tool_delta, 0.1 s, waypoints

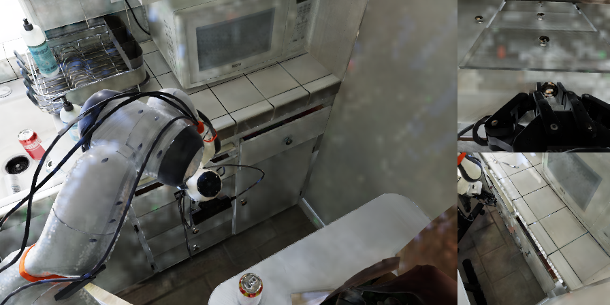R -138 1065 689, -26 84 48, -87 1 -49, 31. Camera 1077, 0 78 63, 100 0 0

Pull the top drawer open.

R579500447500512501469
